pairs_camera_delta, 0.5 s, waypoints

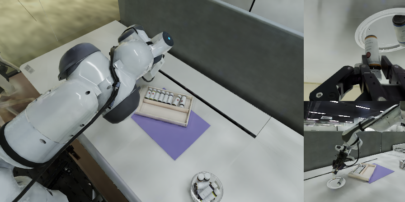R -126 -190 1102, -57 21 79, -49 68 -54, 23. Camera 833, 0 -61 -79

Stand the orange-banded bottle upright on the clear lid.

position x=-1 y=+5 z=+12 rotation rx=-0.2 ry=+0.7 rz=-0.6 grip=-22
